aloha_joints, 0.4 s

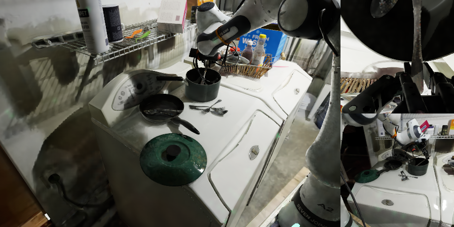R joints -16 23 0 -96 -32 137 65, 708 -256 141, 25 -43 -87, 86 51 0, 19. Camera 14 523 541, 65 -49 -58, -60 -80 1
[-0.273, 0.407, 0.004, -1.672, -0.552, 2.399, 1.142, 0.23]

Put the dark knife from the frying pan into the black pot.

[-0.262, 0.402, -0.010, -1.702, -0.588, 2.430, 1.178, 0.45]
